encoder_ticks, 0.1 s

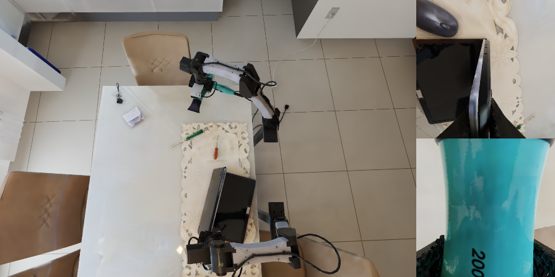R joints -25 131 123 -84 0 -99, 397 -455 100, -3 3 -100, 95 -30 -4, 81. L joints 4 105 109 -84 4 -71, 368 290 213, 16 -6 -99, 95 -26 17, 14. Camera 362 95 1143, 0 -24 -97, -100 0 0
1760,3543,3447,1097,2043,927,81,2098,3244,3285,1088,2095,1240,14

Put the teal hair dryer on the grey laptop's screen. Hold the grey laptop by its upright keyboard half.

1761,3529,3441,1104,2052,930,41,2098,3244,3285,1088,2095,1240,0
